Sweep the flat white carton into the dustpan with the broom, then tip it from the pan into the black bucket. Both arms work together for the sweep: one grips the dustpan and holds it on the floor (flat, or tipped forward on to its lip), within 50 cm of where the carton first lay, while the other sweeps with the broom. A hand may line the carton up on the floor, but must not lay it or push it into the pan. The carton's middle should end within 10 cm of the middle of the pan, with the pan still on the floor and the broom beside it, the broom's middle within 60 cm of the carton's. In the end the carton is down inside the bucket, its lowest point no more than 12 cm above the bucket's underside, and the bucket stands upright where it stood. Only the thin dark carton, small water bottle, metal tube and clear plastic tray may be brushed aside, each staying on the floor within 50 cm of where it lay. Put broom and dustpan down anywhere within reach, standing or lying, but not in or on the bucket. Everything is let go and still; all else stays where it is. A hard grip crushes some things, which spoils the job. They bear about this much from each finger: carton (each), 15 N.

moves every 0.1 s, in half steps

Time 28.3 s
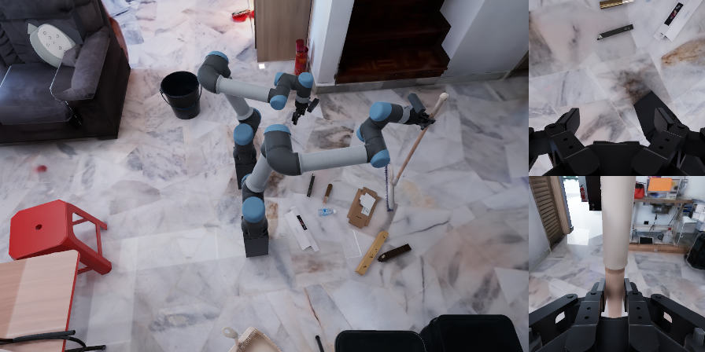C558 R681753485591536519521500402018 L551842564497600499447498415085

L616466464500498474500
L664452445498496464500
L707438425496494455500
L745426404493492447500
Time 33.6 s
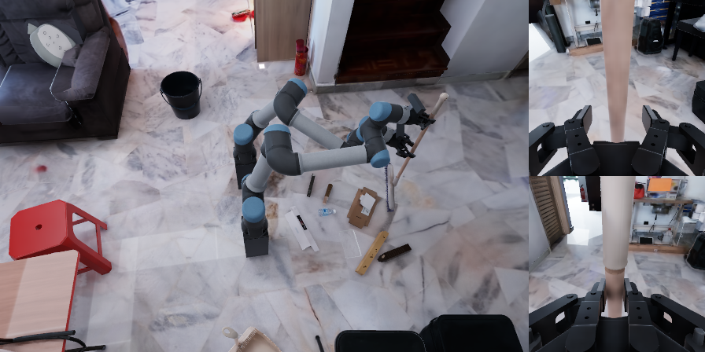C558 R681753485591536519521500402018 L684810485588544479475503403052

L491496500501500498460
L493496501501500498460
L496496500501500498460
L497496501501500498466
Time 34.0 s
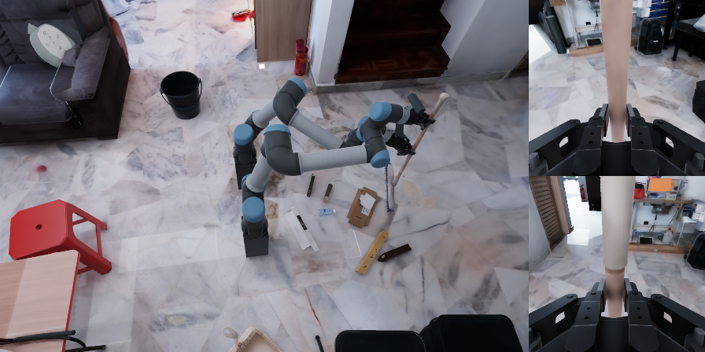C558 R681753485591536519521500402018 L684810485588543479475504403019

L498496499499500497480
L498496499498500499482
L498496499498500499482
L498496499500500500482
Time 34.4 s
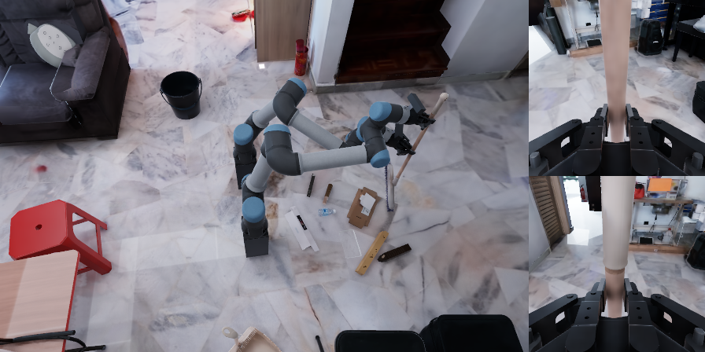C558 R681753485591536519521500402018 L683810485588543479475504403018

L500496500
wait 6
R500502500500500500540
R497502501500500500540
R486498498500500500540
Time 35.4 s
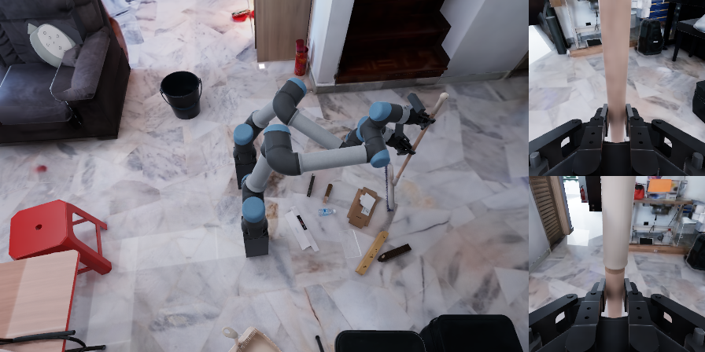C558 R680753485591536519521500402023 L683810485588543479475504403018

R476494496499500502540
R466488494499500502540
R460484491500500500540
R458484491500500500528
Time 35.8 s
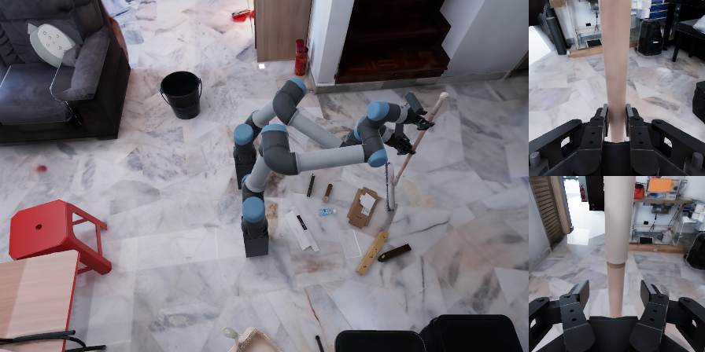C558 R678752484591536519521500402058 L683810485588543479475504403018

R461484489500500500527
R463486490500500500519
R466488492500500500505
R468488493
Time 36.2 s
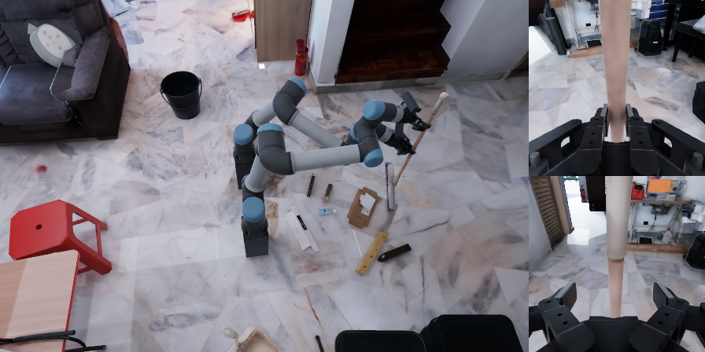C558 R673750483591536519521500402085 L683809485588543479475504403018

R471490492
R475490493
R476492494
R478492495
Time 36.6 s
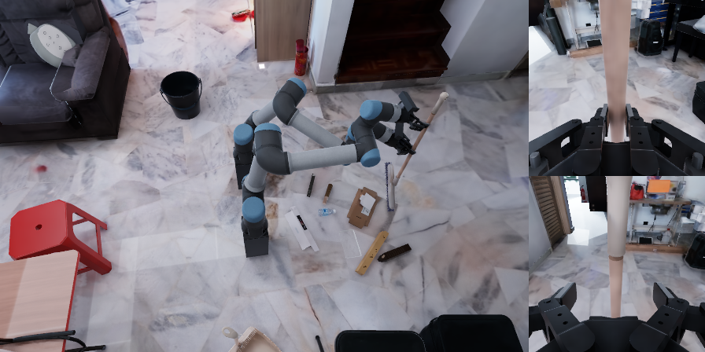C558 R670749483591536519521500402085 L683810485588543479475504403018

R481492494
R483494495
R485494495
R485494495
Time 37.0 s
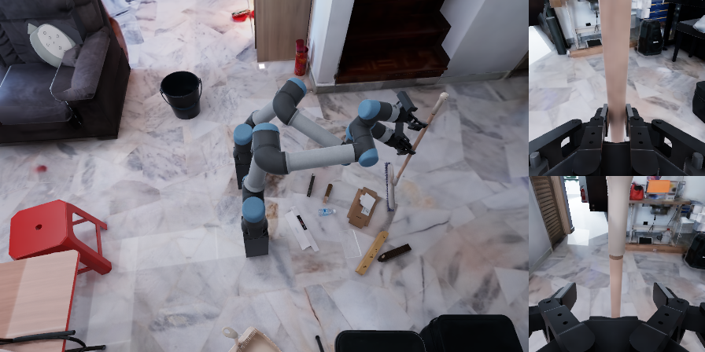C558 R668748482591536519521500402085 L683810485588543479475504403018

R486496496
R489496495
R489496495
R491496496
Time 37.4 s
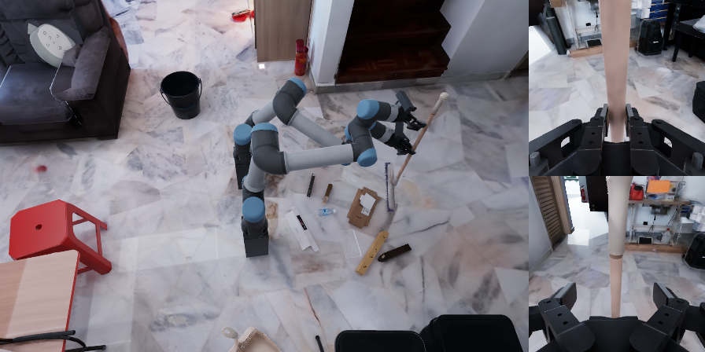C558 R666747482591536519521500402085 L683810485588543479475504403018

R491498496
R491498496
R491498496
R491498496
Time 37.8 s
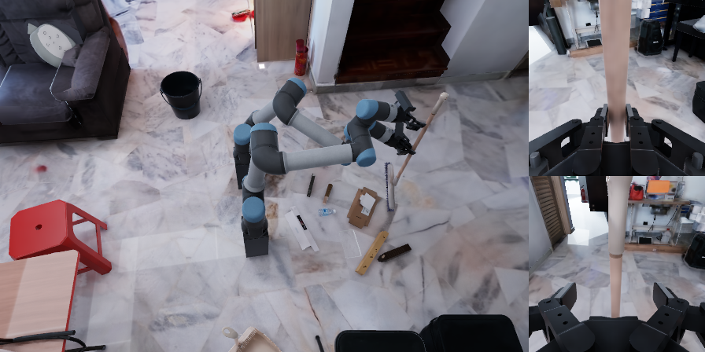C558 R665747482591536519521500402085 L683810485588543479475504403018

R490498498
R490498498
R490496498
R491496496
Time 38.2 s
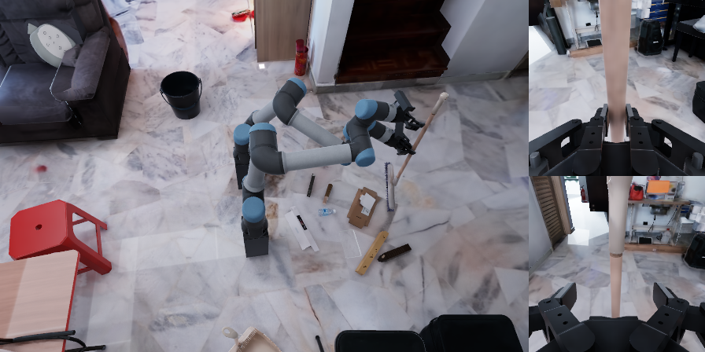C558 R664747481591536519521500402085 L683810485588543479475504403018

R493498497
R495498498
R496500498
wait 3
R502502490497502501500
R512506464497504503500
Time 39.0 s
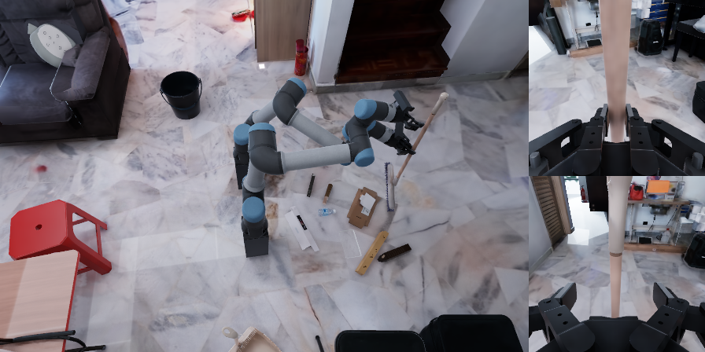C558 R664746481591536519521500402085 L683810485588543479475504403018

R523512423490510507500
R536520367486516511500
R546528310482524516500
R551538249477530523500
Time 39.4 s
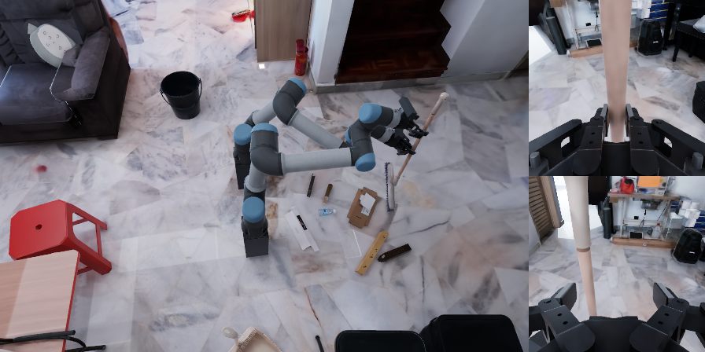C558 R667748467590541512515495401085 L683810485588543479475504403018

R539534290481526518500
R532542248479528523500
R519548203476532529500
R512540254481526524500
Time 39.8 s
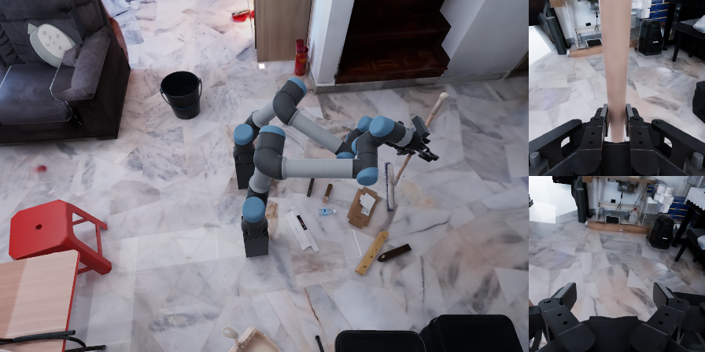C558 R671753437587550497504487401085 L683810485588543479475504403018

R492548200479532532500
R487538274485524524500
R463548215484530532500
R467538280487522525500
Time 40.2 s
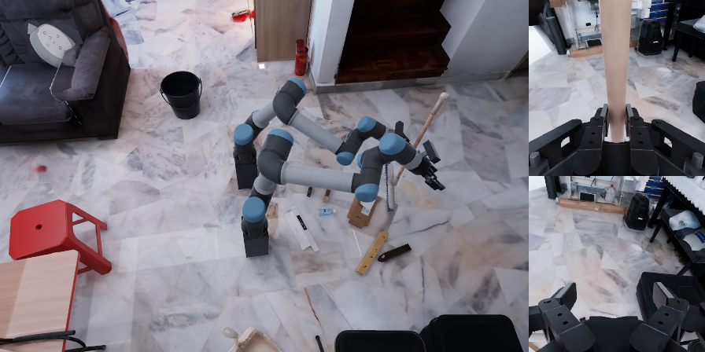C558 R669758406579559483494480402085 L683810485588543479475504403018

R433548213486530533500
R445538277491522526500
R402548210491530535500
R419538277494522528500
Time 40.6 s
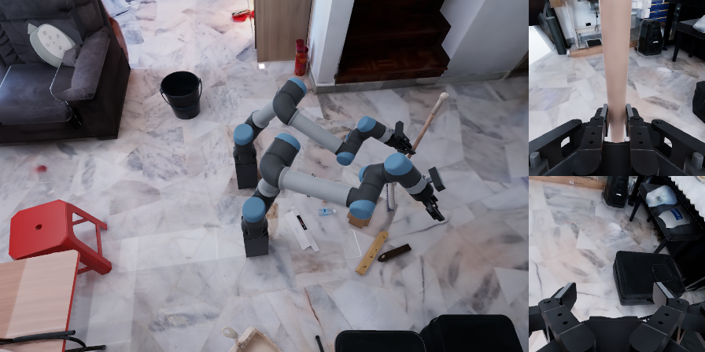C558 R661763375569567472487474404085 L683810485588543479475504403018

R369548216495528537500
R393538281496522529500
R335548227498528539500
R367538291500520530500
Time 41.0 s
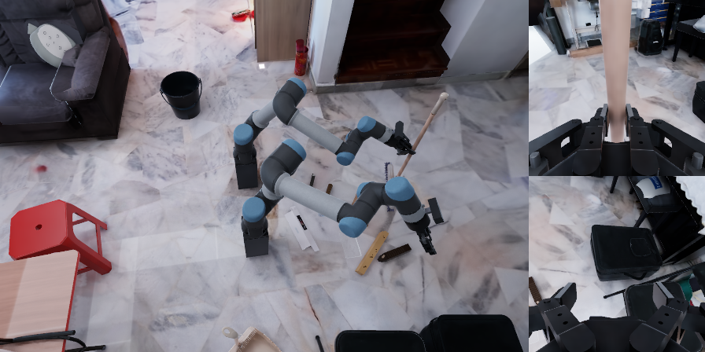C558 R647768345556575464481470407085 L683810485588543479475504403018

R306548245503526538500
R345538306502520529500
R280546269508524536500
R325536325507520529500
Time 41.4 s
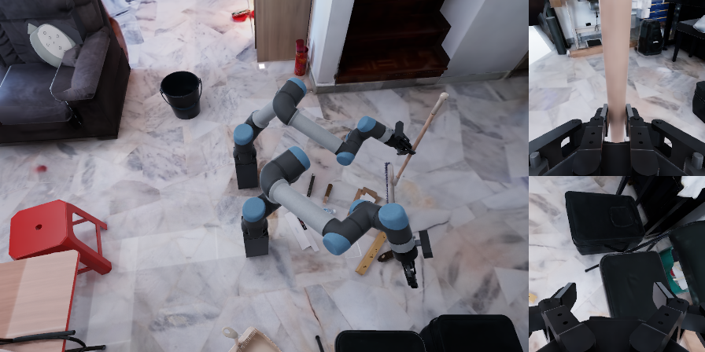C558 R629772322543581461477468408085 L683810485588543479475504403018

R259544297513524534500
R311534348510518526500
R246540328517522531500
R303530372514516523500
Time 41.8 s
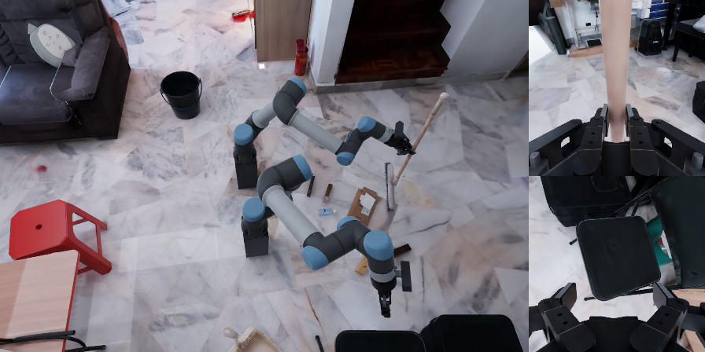C558 R603776300529588462473469409085 L683810485588543479475504403018

R238536361520520529500
R296528398516516522500
R237534394522520525500
R296526422518514519500
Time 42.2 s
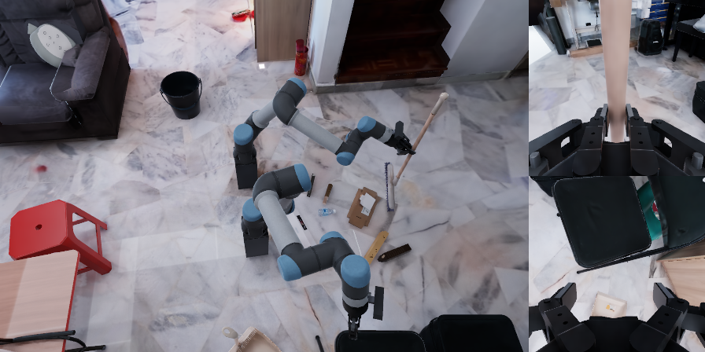C558 R571780284515593467469473409085 L683810485588543479475504403018

R243530425524518519500
R303524447518514514500
R255526452524516515500
R221528465529518515500
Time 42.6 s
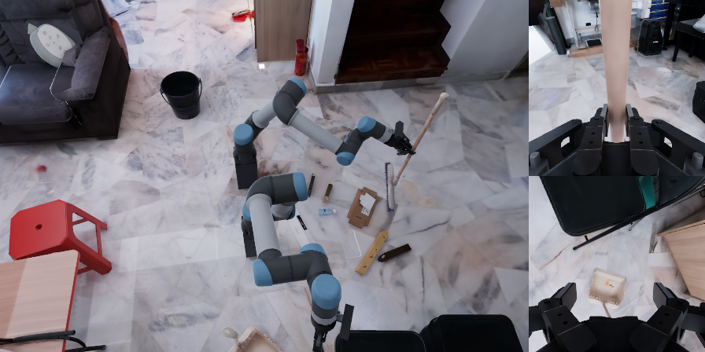C558 R544783277507597475465479409085 L683810485588543479475504403018

R269522473524514510500
R250522489528516510500
R249520504530516507500
R243520519531516505500
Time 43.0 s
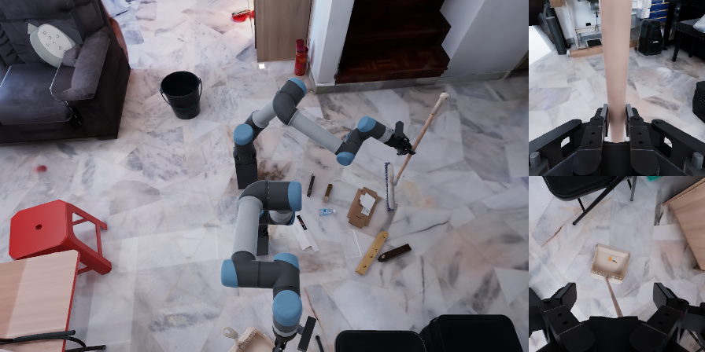C558 R517785275502599484460486409085 L683810485588543479475504403018

R253518530529514504500
R283514536526512500500
R325512535522510501500
R374508528515508500500
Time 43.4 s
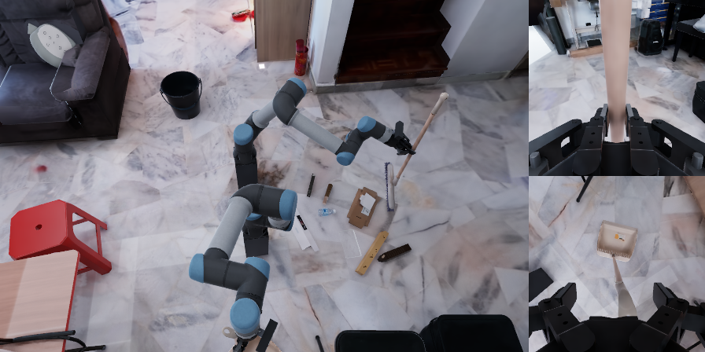C558 R487787279500600497454497411085 L683810485588543479475504403018

R418506517511506500500
R453504508506504501500
R475504502
R487504499
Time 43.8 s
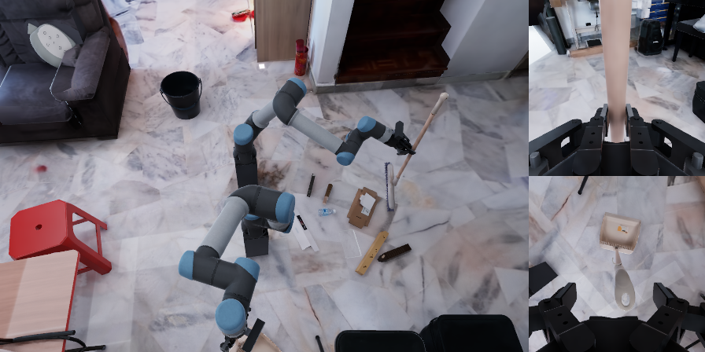C558 R480787281500600500453500412085 L683810485588543479475504403018

R493504497
R497504497
R500502496
hold
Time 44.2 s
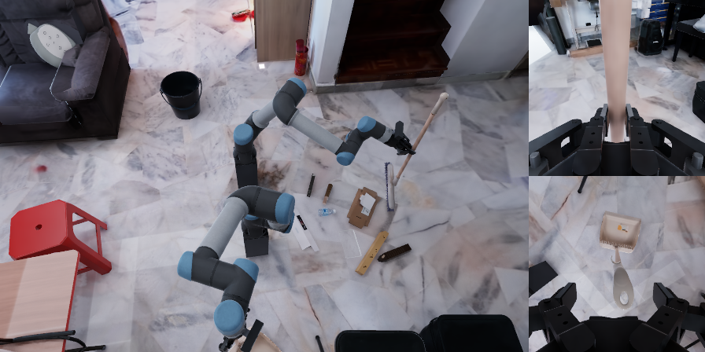C558 R479788281500600500452500412085 L683810485588543479475504403018

hold
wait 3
R500512500
R495544496
R490584493
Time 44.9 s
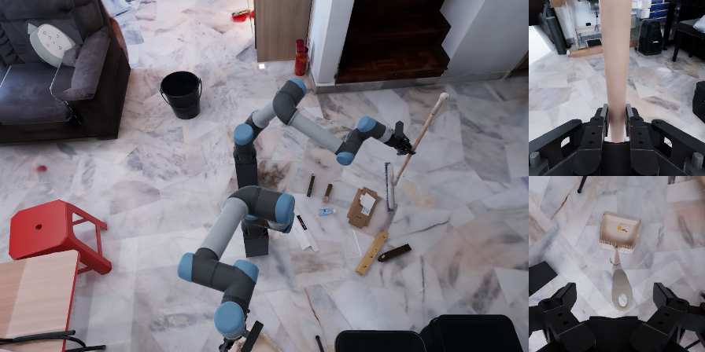C558 R479789280500600501453500412085 L683810485588543479475504403018

R487620494
R487638501
R487624505
R490590507
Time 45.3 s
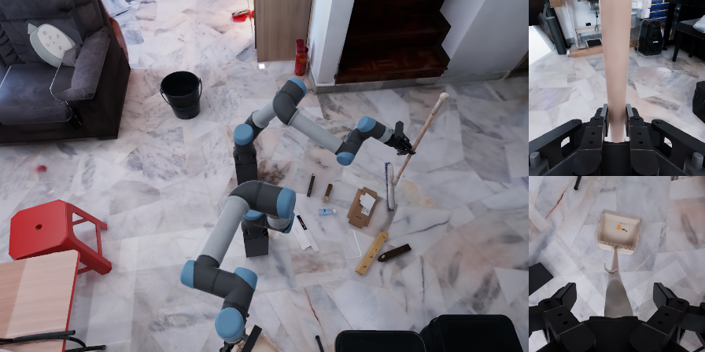C558 R477805279500600501453501412085 L683810485588543479475504403018

R494554508
R495528507
R496510505
R497502503
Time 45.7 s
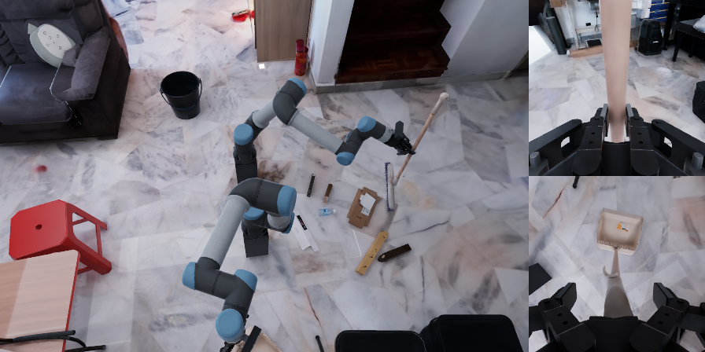C558 R477810280500600501453501412085 L683810485588543479475504403018

R497500503
R498498504
hold
hold
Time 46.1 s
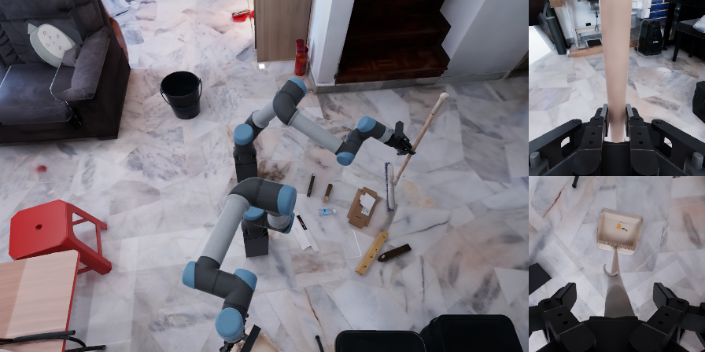C558 R477810280500600501453500412085 L683810485588543479475504403018

hold
hold
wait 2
R501500498500502500460
R501500498500502500460
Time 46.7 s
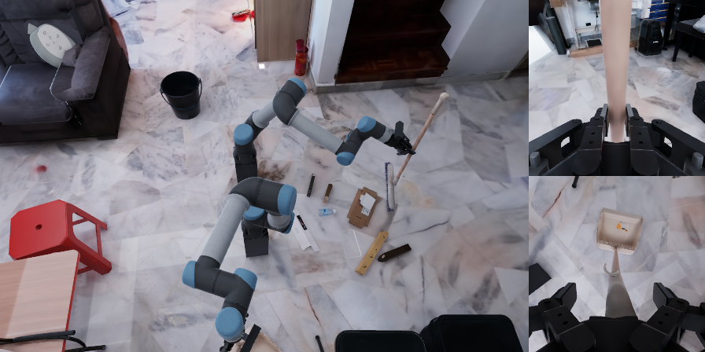C558 R477810281500600500452500412085 L683810485588543479475504403018

R501500498500502500460
hold
R501500498500500500460
R501502498501500498460
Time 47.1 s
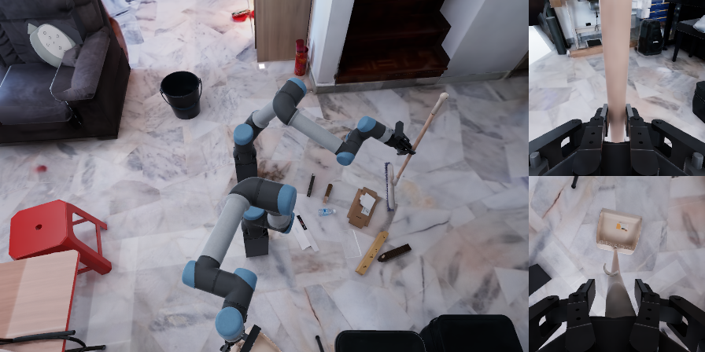C558 R477809280499600500452500412045 L683810485588543479475504403018

R500502500501500498460
R500502500501500498460
R500502500500500500468
R498502499500500500478
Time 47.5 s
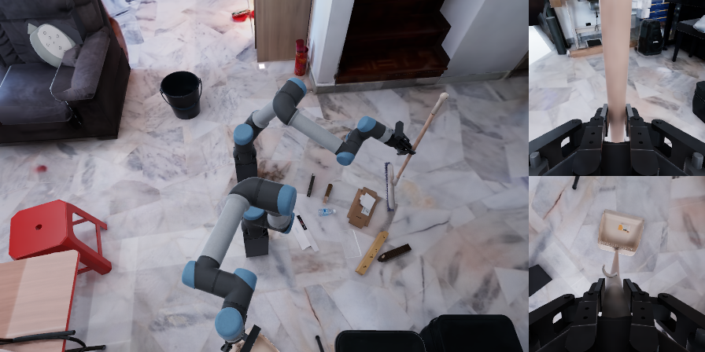C558 R477810280500600500452500412023 L683810485588543479475504403018

R498502499500498500477
R498502499500498500477
hold
hold
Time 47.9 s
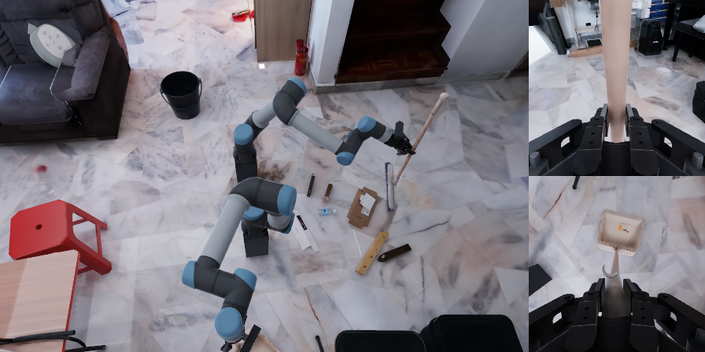C558 R477810280500600500452500412023 L683810485588543479475504403018

hold
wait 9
R500494511500498500490
R502486520500492500490
R502480529500488500490
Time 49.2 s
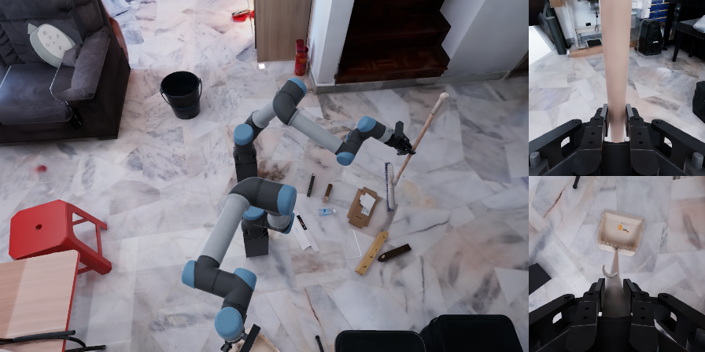C558 R477809281500600500454500411023 L683810485588543479475504403018

R504474537500486500490
R504468541500484500490
R504468541500486500490
R505470544499484502490
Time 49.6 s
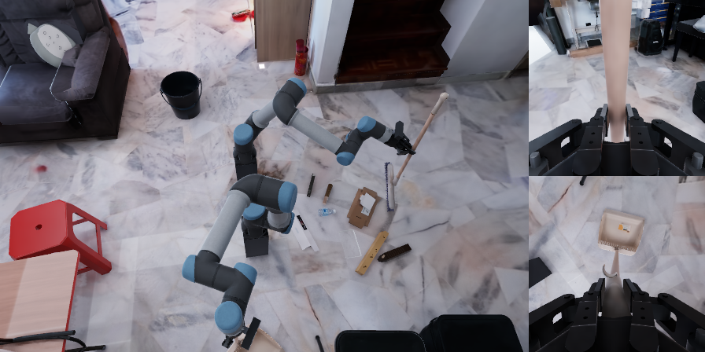C558 R477807285500600501459501409023 L683810485588543479475504403018

R504476545499484502490
R504478550499482502490
R505480553497480501490
R505482553498480499490
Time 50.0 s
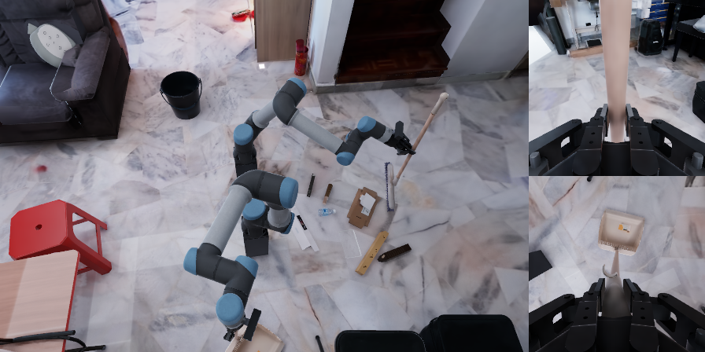C558 R477805289500600501465501406023 L683810485588543479475504403018

R505482554498480499490
R504484545498482499490
R506484546500482500490
R506484546500482500490
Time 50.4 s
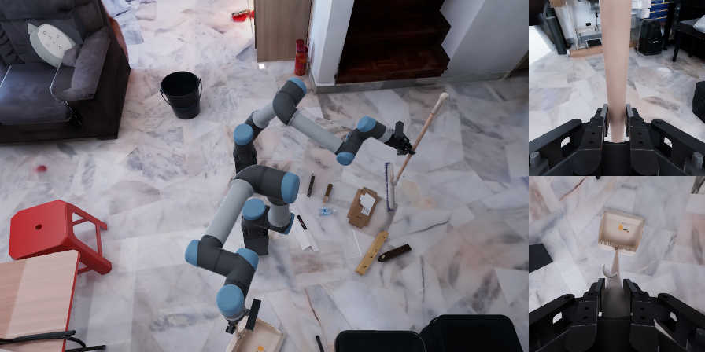C558 R478804295500600501474501403023 L683810485588543479475504403018

R507484549499482502490
R506484551499480502490
R506484551497480501490
R504486550498482499490
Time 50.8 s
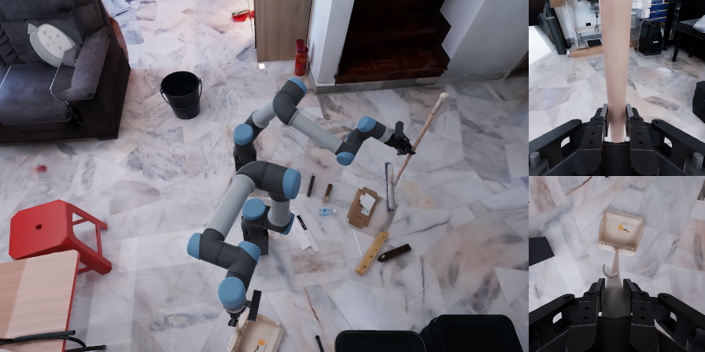C558 R478803301500600501482501402023 L683810485588543479475504403018

R504486545498482499490
R504488535500488500490
R503488532500488500490
R504488530499490502490
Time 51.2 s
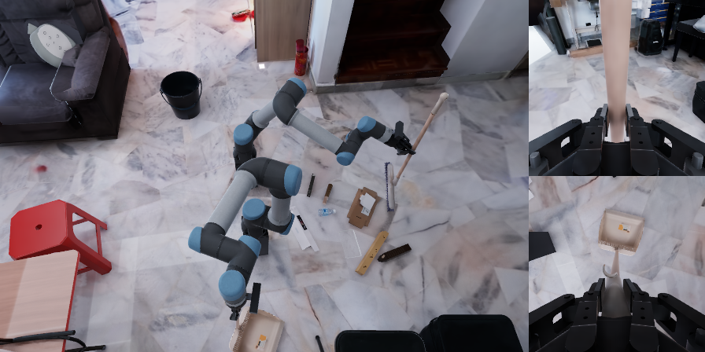C558 R478802305500600501488501401023 L683810485588543479475504403018

R504488530499490502490
R504488530497490501490
R504490530498490499490
R503490528498490499490
